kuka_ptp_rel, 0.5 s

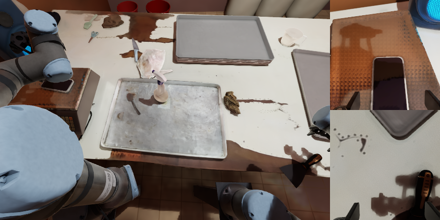R joints -128 -88 -128 -50 89 13, 249 -674 118, 5 -7 -100, -78 -62 1, 88. L joints -64 -94 -110 -43 117 -48, 521 543 257, 11 56 -82, 98 -19 0, 88. Camera 83 4 773, 44 1 -90, 1 -100 -1

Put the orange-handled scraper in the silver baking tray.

R: PTP_REL {A1 -5.10, A2 -3.26, A3 -1.59, A4 2.69, A5 0.79, A6 -0.15}
R: GRIP(87.6)
